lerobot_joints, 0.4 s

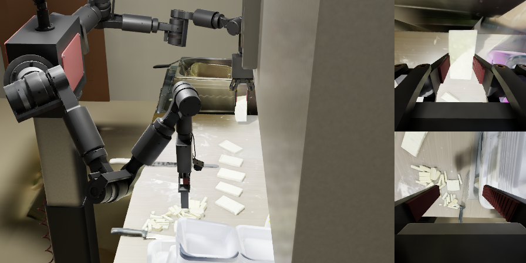R joints -69 61 127 -112 45 143 15, 441 -431 143, 1 2 -100, 1 -100 -2, 86. L joints 13 60 -35 -45 -76 92 -125, 632 365 89, 0 0 -100, 100 2 0, 42. Camera 537 -1775 1111, -4 88 -48, 100 5 0
{"right_j1.pos": -69.5, "right_j2.pos": 61.3, "right_j3.pos": 126.5, "right_j4.pos": -111.7, "right_j5.pos": 45.0, "right_j6.pos": 142.9, "right_j7.pos": 15.1, "right_grip.pos": 100, "left_j1.pos": 12.9, "left_j2.pos": 60.4, "left_j3.pos": -34.6, "left_j4.pos": -44.7, "left_j5.pos": -75.7, "left_j6.pos": 92.0, "left_j7.pos": -125.3, "left_grip.pos": 49}

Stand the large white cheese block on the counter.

{"right_j1.pos": -69.5, "right_j2.pos": 61.3, "right_j3.pos": 126.5, "right_j4.pos": -111.7, "right_j5.pos": 45.0, "right_j6.pos": 142.9, "right_j7.pos": 15.1, "right_grip.pos": 100, "left_j1.pos": 11.7, "left_j2.pos": 61.5, "left_j3.pos": -32.2, "left_j4.pos": -51.0, "left_j5.pos": -76.5, "left_j6.pos": 91.8, "left_j7.pos": -127.7, "left_grip.pos": 0}
